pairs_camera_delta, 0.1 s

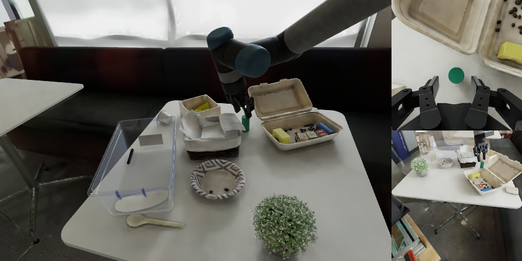R 168 -68 856, 36 67 65, 53 44 -73, 50. Camera 517, -8 -83 -55

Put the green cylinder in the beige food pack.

position x=+15 y=+24 z=+22 rotation rx=-0.2 ry=+0.1 rz=+0.0 grip=+1
